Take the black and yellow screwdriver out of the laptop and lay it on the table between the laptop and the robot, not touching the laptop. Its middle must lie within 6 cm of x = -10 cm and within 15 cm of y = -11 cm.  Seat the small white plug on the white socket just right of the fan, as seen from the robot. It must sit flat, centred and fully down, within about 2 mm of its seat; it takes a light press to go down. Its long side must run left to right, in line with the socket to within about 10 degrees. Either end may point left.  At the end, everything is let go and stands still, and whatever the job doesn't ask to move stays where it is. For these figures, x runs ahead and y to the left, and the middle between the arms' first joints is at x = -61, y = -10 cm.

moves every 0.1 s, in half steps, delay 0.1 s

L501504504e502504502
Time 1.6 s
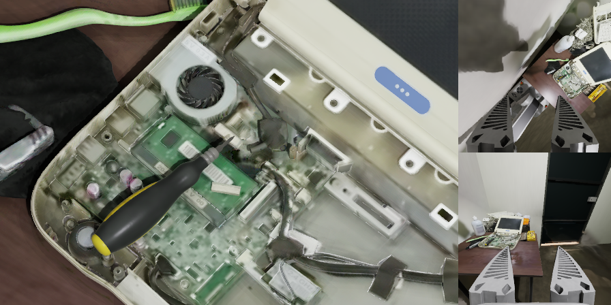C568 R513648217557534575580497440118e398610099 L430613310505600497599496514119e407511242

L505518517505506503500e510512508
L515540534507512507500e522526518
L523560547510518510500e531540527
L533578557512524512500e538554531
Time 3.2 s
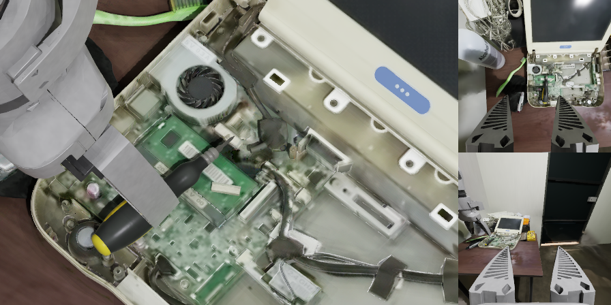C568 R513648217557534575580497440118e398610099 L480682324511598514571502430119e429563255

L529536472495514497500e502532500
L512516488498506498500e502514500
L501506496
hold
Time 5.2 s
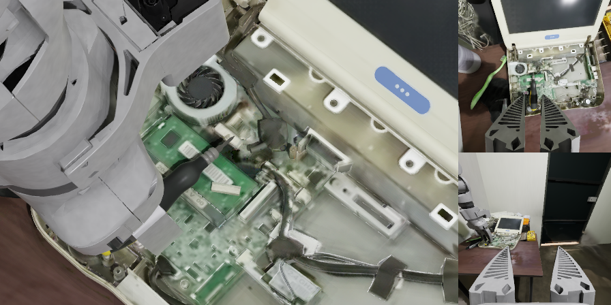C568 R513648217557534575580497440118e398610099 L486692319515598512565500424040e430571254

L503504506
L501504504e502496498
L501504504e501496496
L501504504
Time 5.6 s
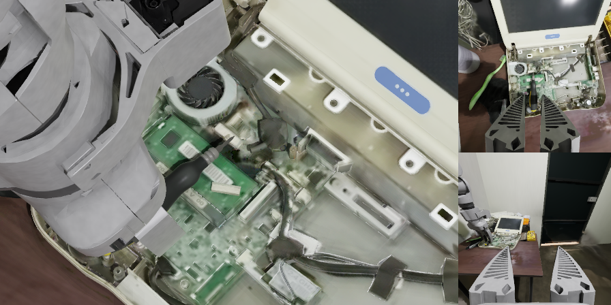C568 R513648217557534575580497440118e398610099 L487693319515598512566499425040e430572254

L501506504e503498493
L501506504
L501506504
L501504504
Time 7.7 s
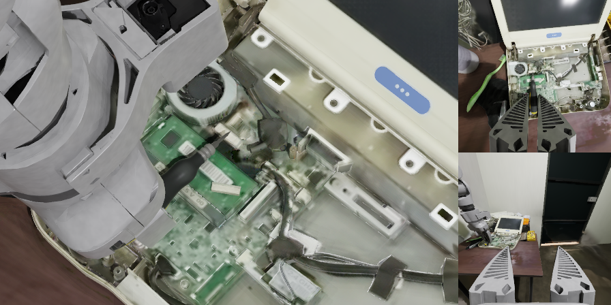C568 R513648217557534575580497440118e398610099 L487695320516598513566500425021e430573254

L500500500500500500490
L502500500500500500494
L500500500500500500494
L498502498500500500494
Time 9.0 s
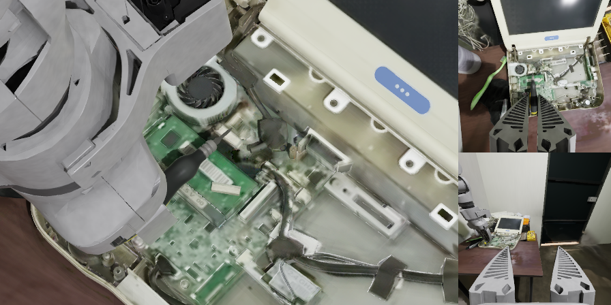C568 R513648217557534575580497440118e398610099 L487691319515598512565499424020e430571254

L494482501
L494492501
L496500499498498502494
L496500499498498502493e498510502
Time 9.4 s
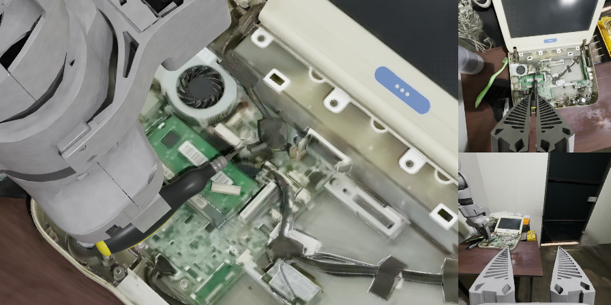C568 R513648217557534575580497440118e398610099 L487688319515598512565499424009e430570254

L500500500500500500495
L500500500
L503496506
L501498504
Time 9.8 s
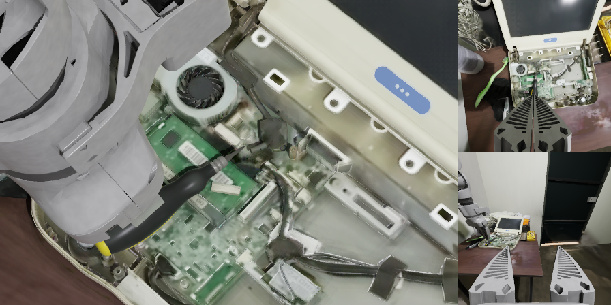C568 R513648217557534575580497440118e398610099 L486688319514598511565499424000e430570254

L501498504500500500504
L501498504500500500540
L498500502500500502540
L496502501500500502526
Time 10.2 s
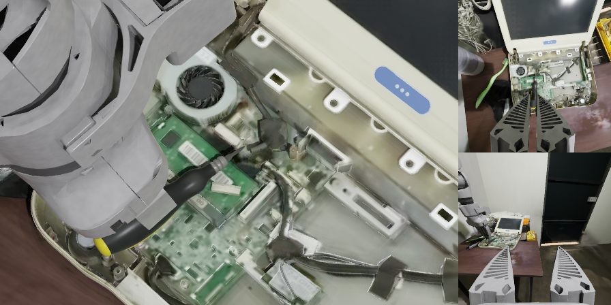C568 R513648217557534575580497440118e398610099 L487688320515598512565499424025e430570254

L496502501500498500505
hold
L508494500
L506496501
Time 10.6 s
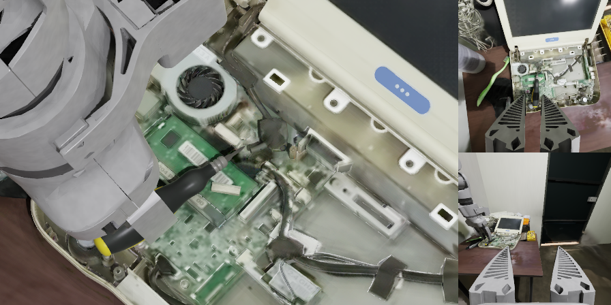C568 R513648217557534575580497440118e398610099 L486688320514598512566500424040e430570254

hold
hold
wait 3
L502516502500504500500e500512500
L506544501502512498500e498532502
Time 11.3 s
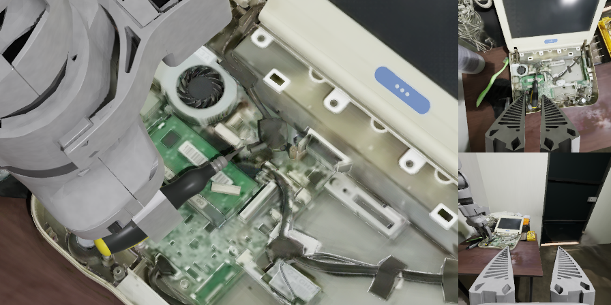C568 R513648217557534575580497440118e398610099 L487688320514598512565500424040e430571254

L503556493500514498500e500536498
L499536492500508500500e500524498
L499514494
L499504496
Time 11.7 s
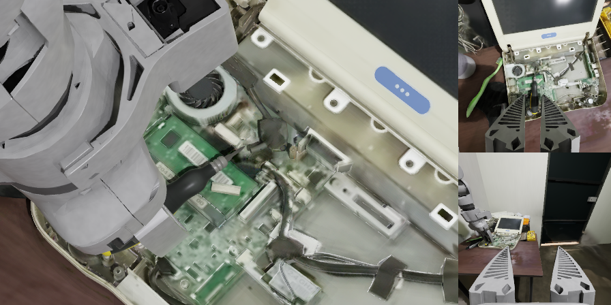C568 R513648217557534575580497440118e398610099 L487695320516598511561499421040e430575254

hold
hold
hold
hold
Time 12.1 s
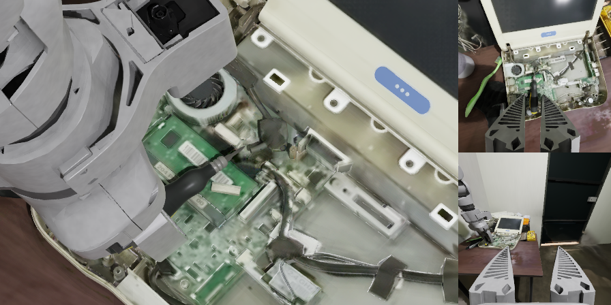C568 R513648217557534575580497440118e398610099 L487695320516598511561499420040e430575254

hold
hold
L500500500500500502494
L500500500500500500494
L495504497498498500488
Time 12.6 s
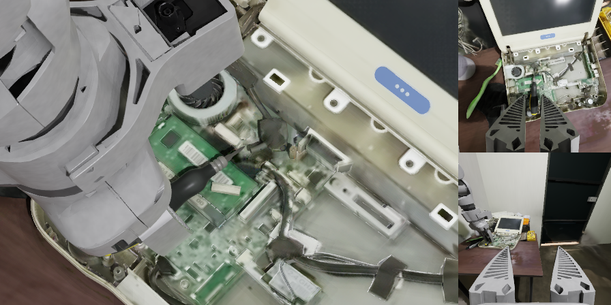C568 R513648217557534575580497440118e398610099 L488695320516598512560500420036e430575254

L500500500500500500488
L502500500500500500488
L500502498498500500488
L498502498498500500489
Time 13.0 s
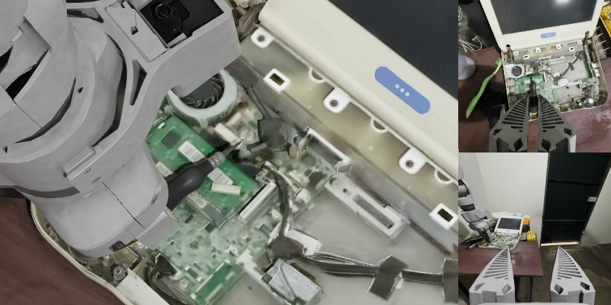C568 R513648217557534575580497440118e398610099 L488695320516598512560499420020e430575254

L496502501500498502490
L496502501500500502494
L500502498500500500494
L500502498500500500494
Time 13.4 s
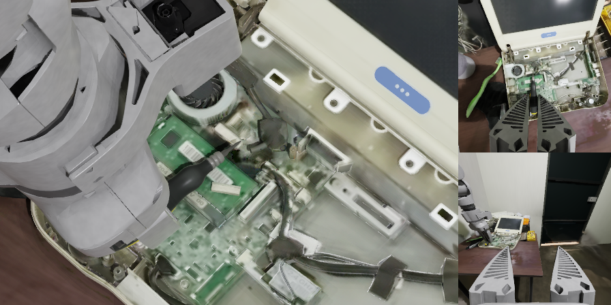C568 R513648217557534575580497440118e398610099 L487695320516598512560500420020e429576254

L500500500500500500504
hold
hold
L500498498
L500496498
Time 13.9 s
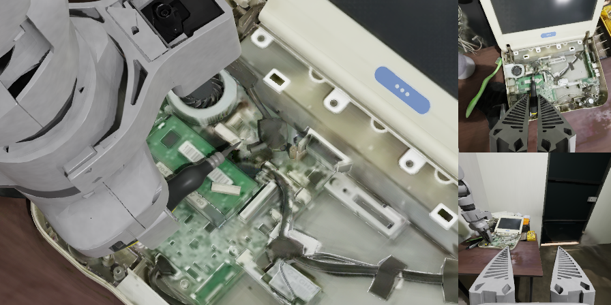C568 R513648217557534575580497440118e398610099 L488695320516598512560500420020e429575254

L500494498
L500492500
L502494502
L504494501
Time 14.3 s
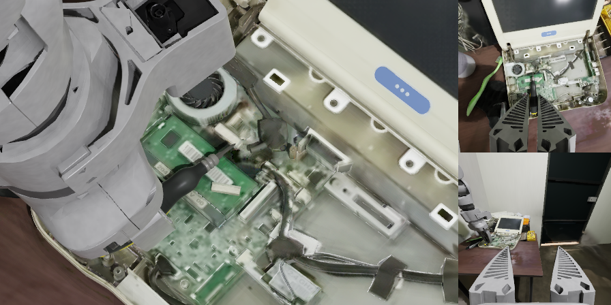C568 R513648217557534575580497440118e398610099 L487695319516598511561499420020e430575254

L504496501
L502496502
L502496502
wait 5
L498488498498500502500
L497476496
L495474497498500502500
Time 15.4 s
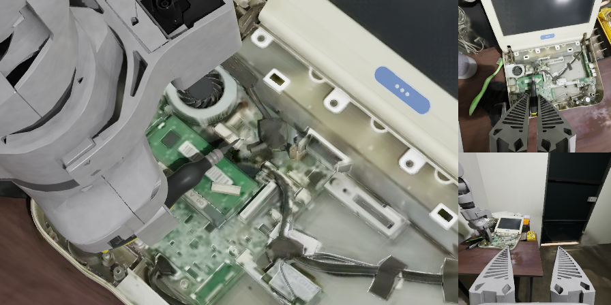C568 R513648217557534575580497440118e398610099 L487692319515598511560499420020e429574254

L497474496
L502486498
L502496498e498512502
Le498514502
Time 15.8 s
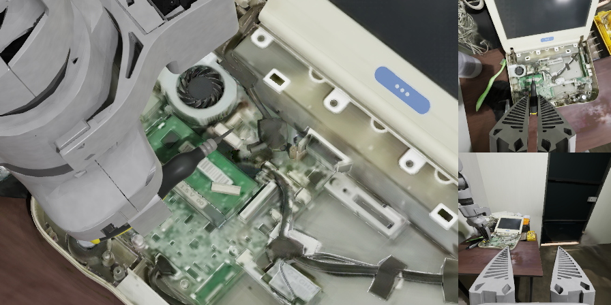C568 R513648217557534575580497440118e398610099 L486689319514598511560500420020e430572254

Le498514502
Le499514504
Le499514504
Le499514504
Le499514504
L498500498498498500500e497506507
L491504494496496501500e499496504
L481508485494492499500e500480500
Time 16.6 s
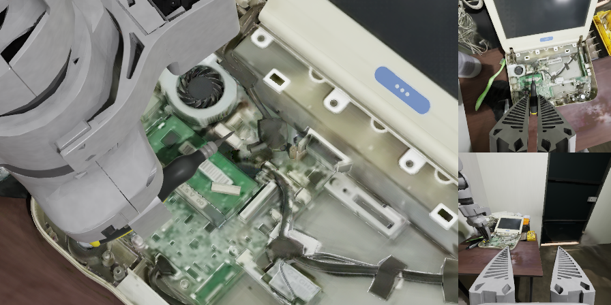C568 R513648217557534575580497440118e398610099 L486689319514599510561499421020e430571254

L473508477491490498500e503462493
L474506468491488496500e500450492
L468506459489488496500e500444490
L459504453489488498500e498442488
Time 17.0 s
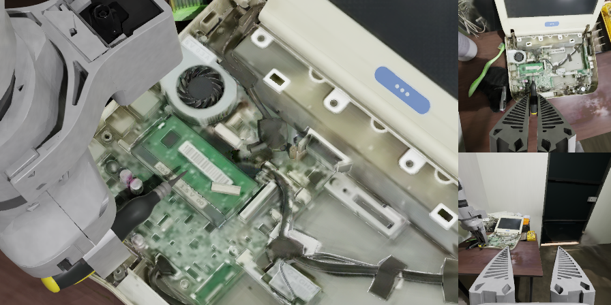C568 R513648217557534575580497440118e398610099 L479692312514599504566494425020e430564252

L456502447489486498500e497440484
L455500443491488498500e496440480
L455498445492490500500e494446481
L460496450494492499500e495454483
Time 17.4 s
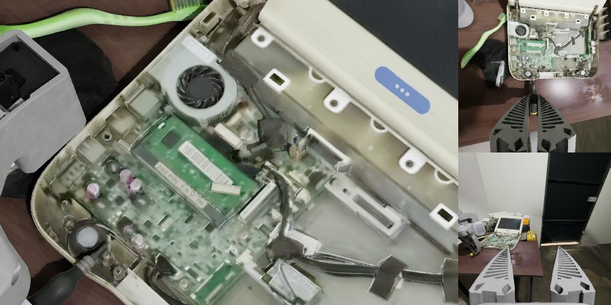C568 R513648217557534575580497440118e398610099 L469694300514599497572488432020e429553249

L470496461496494499500e495464485
L485496476e496476491
L500496492e499490496
L506496499
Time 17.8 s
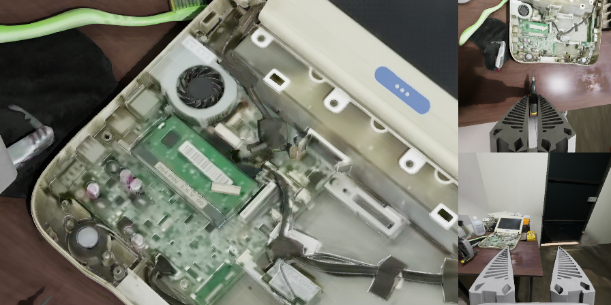C568 R513648217557534575580497440118e398610099 L462694293513599495575486435020e429547247

L506498501
L508498500
L508498500
L508498500
L506498501
L504500501
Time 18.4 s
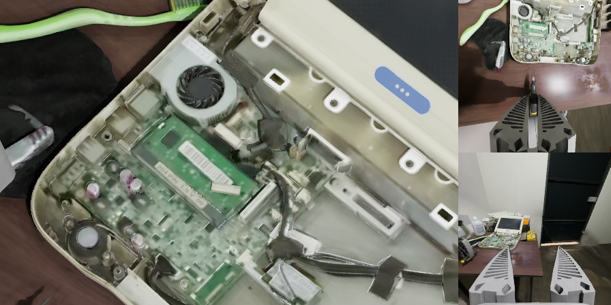C568 R513648217557534575580497440118e398610099 L462693293514599495575486435020e429547247

hold
hold
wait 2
L500510500e501508504
L500530500e503520507
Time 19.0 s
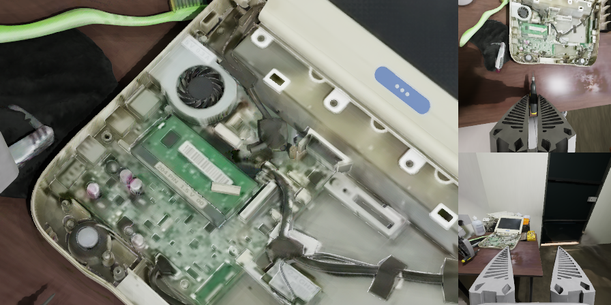C568 R513648217557534575580497440118e398610099 L463693293514599495575486435020e429547247

L498538498e504526509
L494524499e503516506
L494508503
L495502505
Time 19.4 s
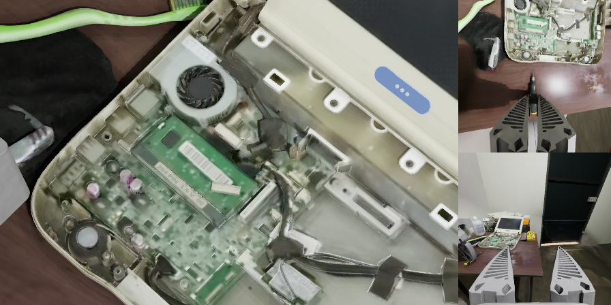C568 R513648217557534575580497440118e398610099 L464698292515599494574485435020e429550248

L493502505
L493502505
L493502505
L496502503
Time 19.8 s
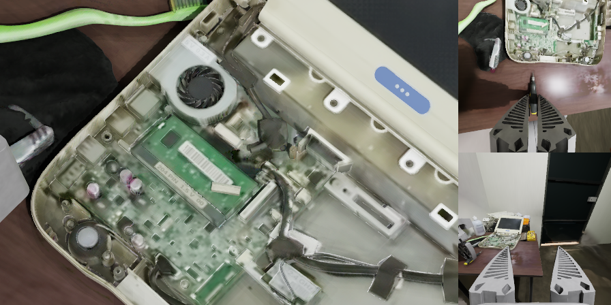C568 R513648217557534575580497440118e398610099 L464698293515599495575485435020e429550248

hold
hold
hold
L498500500500500500514
L498500500500500500512
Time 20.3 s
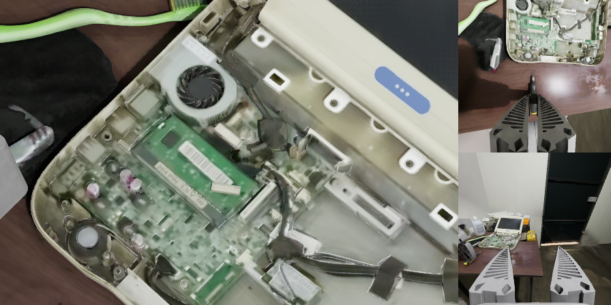C568 R513648217557534575580497440118e398610099 L463698293514599495575486435022e429550248

L500500500500500500508
hold
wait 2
L500488500
L500476502
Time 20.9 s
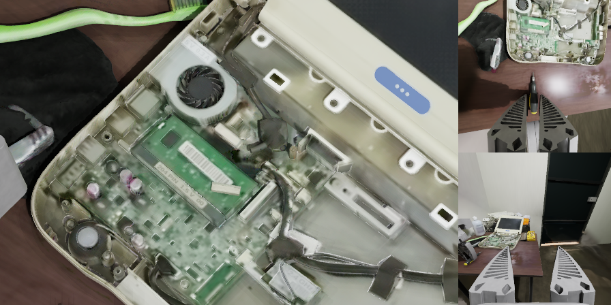C568 R513648217557534575580497440118e398610099 L463698293514599495575486435031e429550248

L500478502
L500478500
L498472500
L498468500
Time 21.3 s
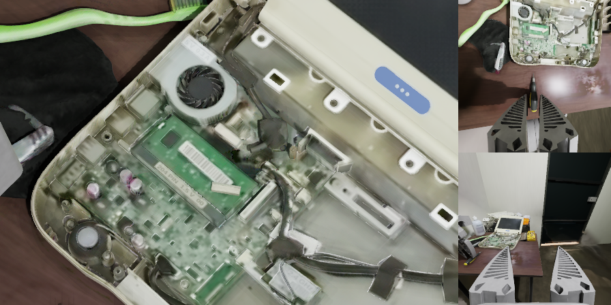C568 R513648217557534575580497440118e398610099 L463694294515599496575486435031e429548247

L500470500
L500482498
L499492496
L499498494
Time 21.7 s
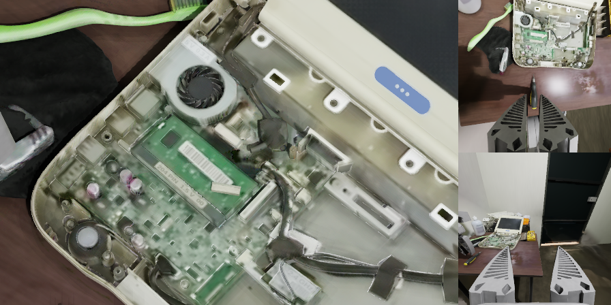C568 R513648217557534575580497440118e398610099 L463690295515599496575486435031e428545247

L499500492
L499500496
hold
hold
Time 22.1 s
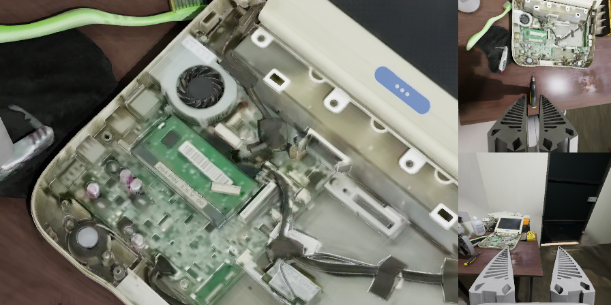C568 R513648217557534575580497440118e398610099 L463690294514599495575486435031e428545247

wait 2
L507502507502498500500e500502502
L525506524506496499500e503512504
L548512548514494497500e505526507
L565518565518490497500e508538511
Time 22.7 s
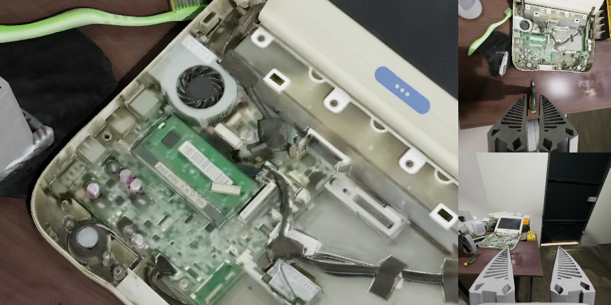C568 R513648217557534575580497440118e398610099 L466690298515599499576488436031e428547247

L582518578522486496500e510548512
L587518581524482496500e510556512
L586516578523478494500e510562510
L580512566519476494500e508566509
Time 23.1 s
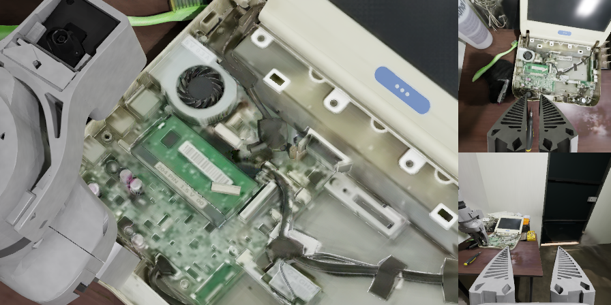C568 R513648217557534575580497440118e398610099 L482692314517597516582495443031e430556250

L569508552518474497500e505568507
L554508539514472497500e505566503
L543508522507472497500e503564504
L529508511504474499500e500558502
